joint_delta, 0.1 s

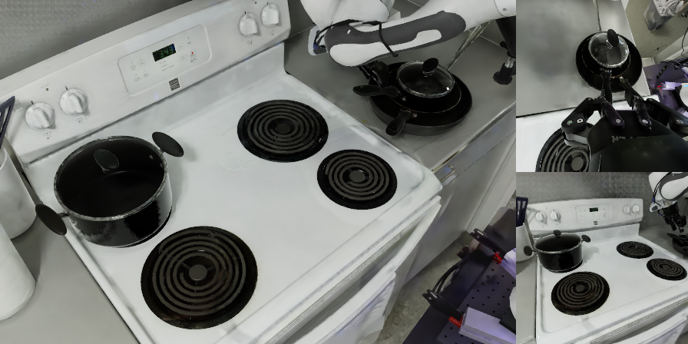R joints -11 18 12 -100 -34 98 -65, 566 -133 142, -26 -50 -83, -95 28 13, 50. Camera 111 781 895, 45 -49 -75, -73 -68 0

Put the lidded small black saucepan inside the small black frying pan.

R527504513522523452532499
